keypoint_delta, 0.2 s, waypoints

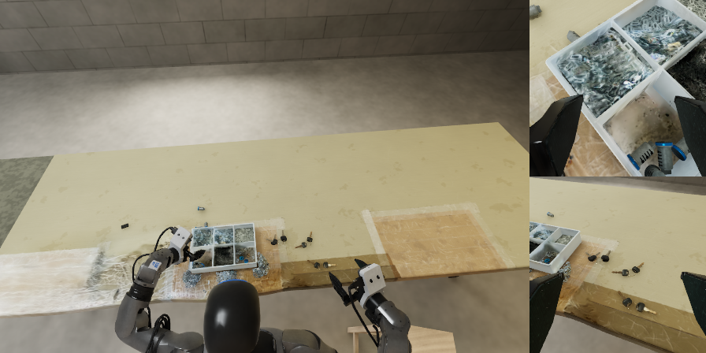R 196 731 292, -43 29 85, 90 5 44, 82. L -266 891 443, 45 65 61, 81 -2 -58, 66. Camera 963, -2 76 65, 100 3 0

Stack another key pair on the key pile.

R500500500 L455497495507496498501496505
